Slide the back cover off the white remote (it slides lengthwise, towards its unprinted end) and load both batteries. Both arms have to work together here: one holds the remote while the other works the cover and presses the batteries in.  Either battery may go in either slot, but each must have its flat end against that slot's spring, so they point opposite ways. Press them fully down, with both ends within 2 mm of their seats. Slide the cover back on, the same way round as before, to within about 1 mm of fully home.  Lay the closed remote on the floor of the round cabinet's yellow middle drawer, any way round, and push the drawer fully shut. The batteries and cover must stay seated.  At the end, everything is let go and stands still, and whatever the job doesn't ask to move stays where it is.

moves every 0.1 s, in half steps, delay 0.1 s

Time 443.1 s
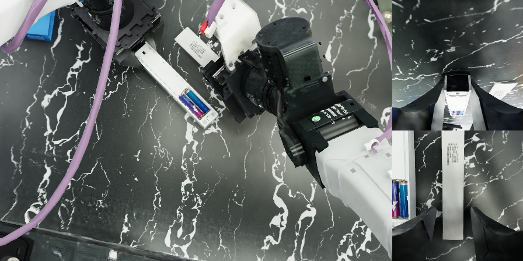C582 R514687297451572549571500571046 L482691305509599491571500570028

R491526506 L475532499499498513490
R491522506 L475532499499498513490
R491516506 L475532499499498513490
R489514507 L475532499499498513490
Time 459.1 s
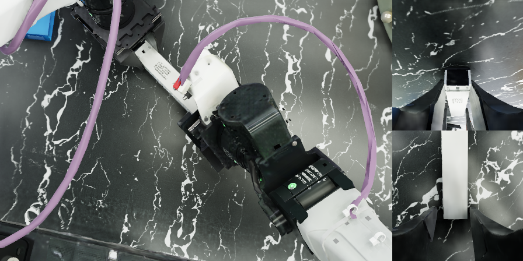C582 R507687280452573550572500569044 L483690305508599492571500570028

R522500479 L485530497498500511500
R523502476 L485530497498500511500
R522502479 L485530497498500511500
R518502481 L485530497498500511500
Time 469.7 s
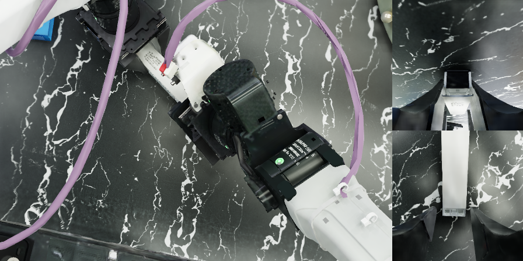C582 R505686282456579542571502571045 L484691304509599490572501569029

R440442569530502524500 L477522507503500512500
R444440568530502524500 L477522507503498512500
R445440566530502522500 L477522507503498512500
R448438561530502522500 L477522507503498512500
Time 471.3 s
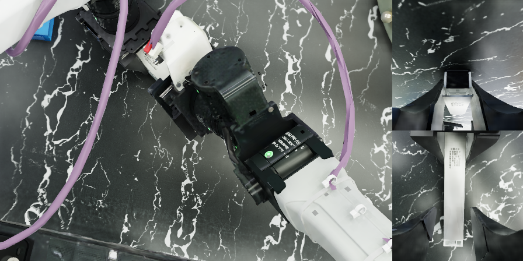C582 R497679291447567552571500571045 L484691304509599490572501569029

L477522507503498512500
R504502499 L477522507503498512500
R502502500 L477522507503498512500
L477522507503500512500
L477522507503500512500
L477522507503498512500
R500508500 L477522507503498512500
R497512503500502500500 L477522507503498512500
R495518503 L477522507503498512500
R497514505 L477522507503500512500
R495508505505502503500 L477522507503498512500
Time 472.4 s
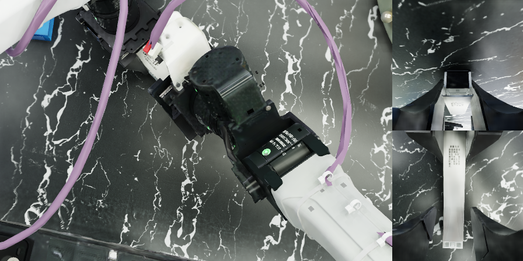C582 R497682291448568552571500571045 L484691304509599490572501569029

R495506505505502505500 L477522507503498512500
R495510503505502503500 L477522507503500512500
R498518498 L477522507503498512500
R501520494 L477522507503498512500
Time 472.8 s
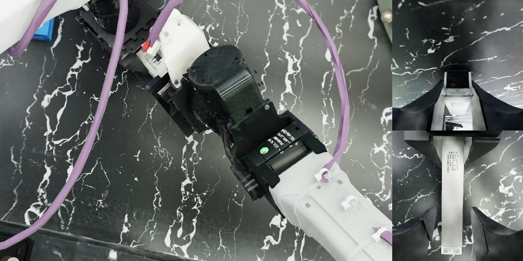C582 R496681293447566553571500570045 L484691304509599490572501569029

R502516491 L477522507503500512500
R502514489 L477522507503498512500
R502514489 L477522507503498512500
R504512489 L477522507503498512500
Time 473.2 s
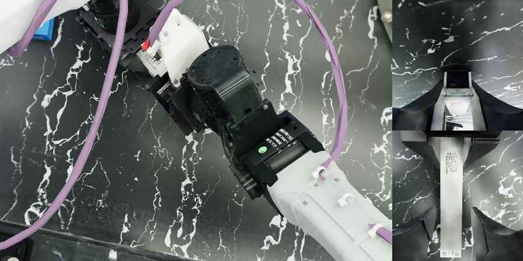C582 R496682293448566554571499570045 L484691304509599490572501569029

R503508493 L477522507503500512500
R502504498 L477522507503498512500
L477522507503498512500
L477522507503500512500
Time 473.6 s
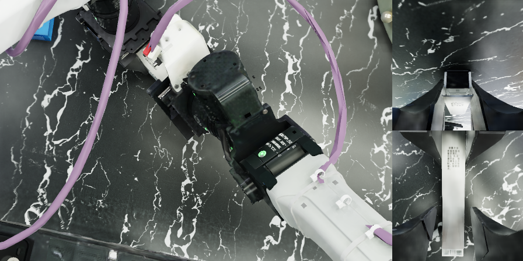C582 R496684292448566554572500570045 L484691304509599490572501569029

L477522507503500512500
L477522507503500512500
R500500498500500500460 L477522507503498512500
R500500498500500500460 L477522507503498512500
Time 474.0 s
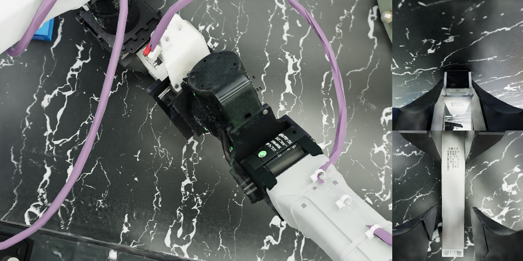C582 R496684292448566554572500570040 L484691304509599490572501569029

R502500500500500500466 L477522507503500512500
R500500500500498500474 L477522507503500512500
R500500498498498500474 L477522507503498512500
R500500498500498500474 L477522507503498512500
L477522507503500512500
L477522507502500510500
L477522507503498512500
L477522507503498512500
L477522507503500512500
L477522507502500510500
L477522507503500512500
L477522507503498512500
L477522507503498512500
L477522507503500512500
L488510503501500506531
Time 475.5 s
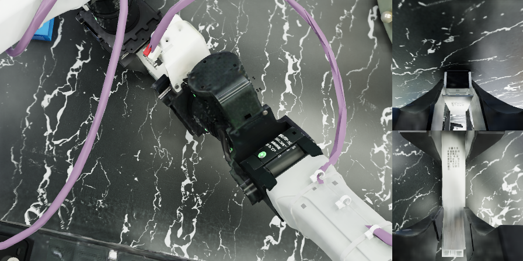C582 R496684292448566554572499570027 L484691304509599490572501569029

L500498500500500500531
L503496497500500498524
L513492501501500494500
R502496500498500498490 L513492503501500494500
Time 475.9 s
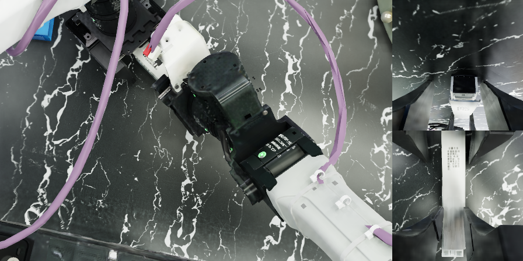C582 R496684292448566554572499570027 L482692303505599489572504569058

R502490500495500497490 L513492503501500494500
R515486486492500494490 L513492505501500494500
R527482473490500492490 L515492505502500491500
R540480458490500490490 L513492505503500493500
R548480450490500492490 L513492505501500494500
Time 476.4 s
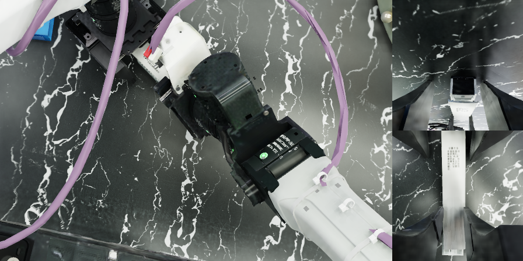C582 R497683290449568552571499570027 L482692303505599490572504569058

R549484456495500495490 L511492502501500494500
R544486467 L506492499
R539488491 L506494499
R533490509 L504494499
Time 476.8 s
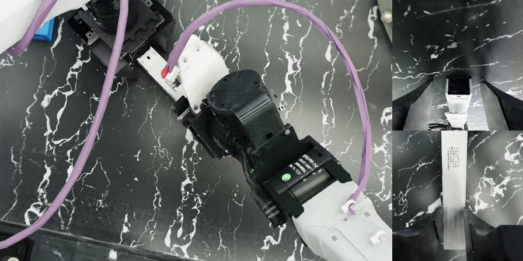C582 R504682283451571550571500570027 L483692304507599491572502569058

R529488520 L502494500
R527490520 L502494500
R520490518 L500496500
R516488517 L500496500
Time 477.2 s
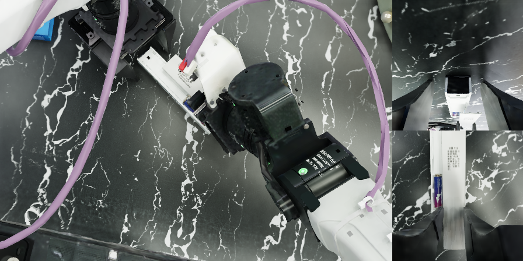C582 R508682285452571551572499570027 L484692304507599490572502569058

R512488518 L500496502
R512488518 L500496500
R511488522 L500496500
R506488519 L500496502
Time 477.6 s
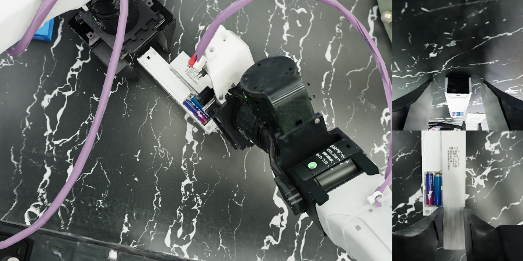C582 R511682286452572550572500570027 L484692304508599490572502570058

R502488518 L500496502
R497488515 L500496502
R497488513 L500496502
R497488515 L500496502
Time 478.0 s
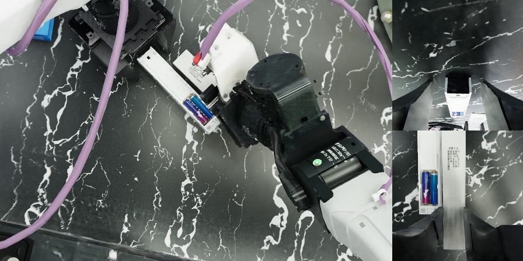C582 R512682287451572550571499570027 L484692304508599490572502570058

R497488515 L500496500
R497488515 L500496500
R498492509
hold
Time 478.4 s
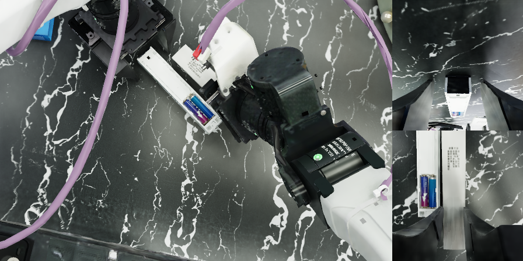C582 R512680289451571551571500570027 L484692304508599490572501570058

hold
hold
hold
hold
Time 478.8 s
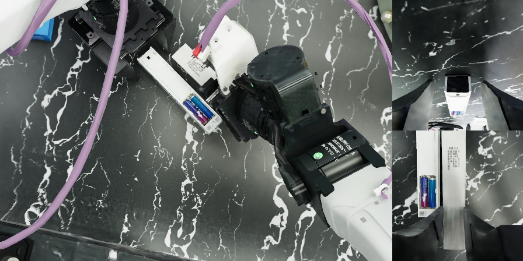C582 R512680289451571550571500570027 L484691304508599490572501570058

hold
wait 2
R486502483 L500502500498500500509
R472502465500502500490 L500502500498500500509
R472502465 L500500500498500500507
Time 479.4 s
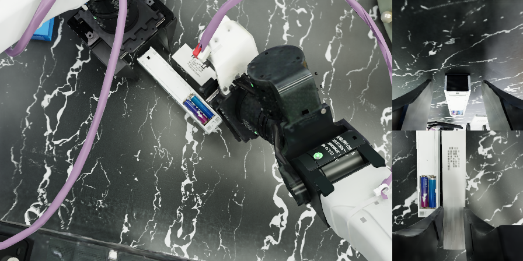C582 R511680288451571550571500570027 L484691304508599491572501570063

R473504461 L498502498
R480502466500508502490 L497504497
R490498476502510502490 L497504497
R492492483505510503490 L499504496
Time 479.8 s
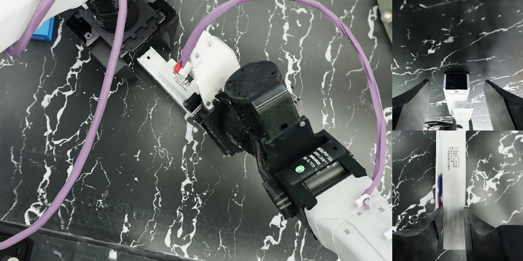C582 R507682283451573548570501571027 L484691304508599491572501570067

R495488495505508503490 L500504498
R494488501505508505490 L500504498
R488492509505506503490 L500504500
R481494515505506503490 L500504500
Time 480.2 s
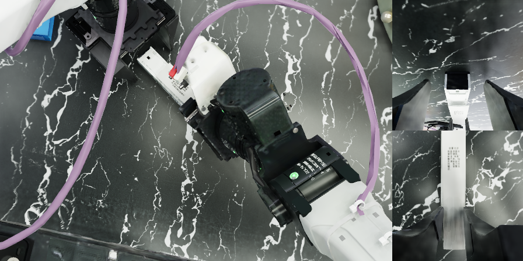C582 R506682282452573548571501570027 L484691304508599490572501570067

R481494515507504503490 L500504500
R478496519505504505490 L500506498
R478494519507504505490 L500506498
R477492524507506505490 L500506498
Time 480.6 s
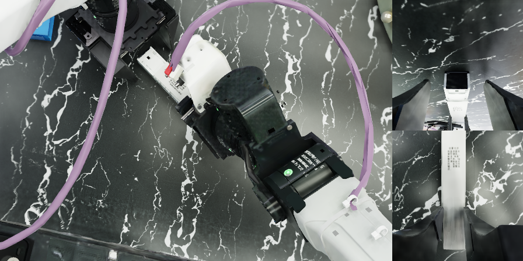C582 R505684283452574548571500570027 L484690304508599490572501570067

R478490519507504505490 L500506498
R479492517505504505490 L500506498
R481496517505504505490 L500506498
R483498514505504505490 L498504498
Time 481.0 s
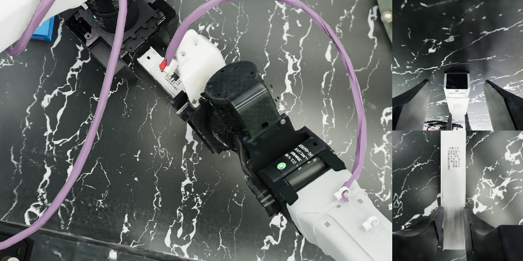C582 R503684285452573548571500570027 L484690304508599490572501570067

R486502511505504505490 L500504500
R489500507505504503490
R491498504503504503490
R490498502503504503490
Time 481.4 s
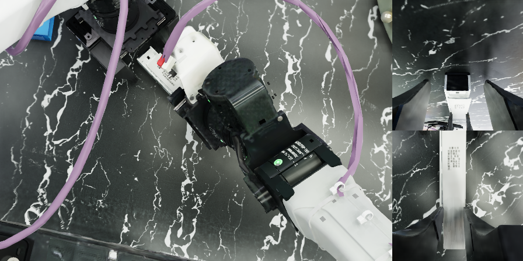C582 R502684286451572549571500570027 L484691304508599490572502570067

R492498502
R492498502
R492498502
R492498502
R496500501
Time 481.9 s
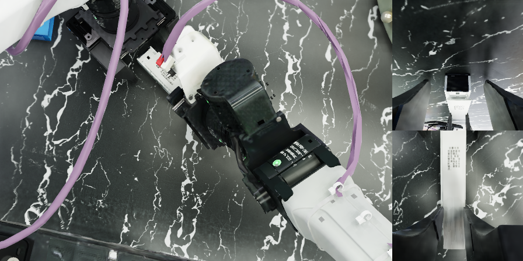C582 R501684287451572550572500570027 L484691304508599490572502570067

hold
R502504500
R503504497
R503506497
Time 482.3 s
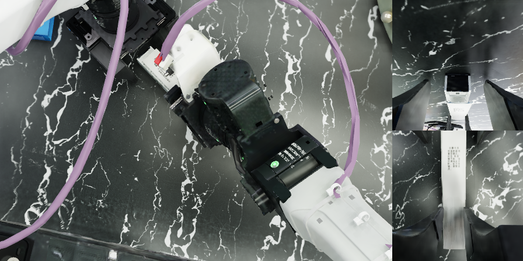C582 R501683287451570551573500569027 L484691304508599490572502570067

R505506495
R503506495
R503506495
R503504497
R502502498
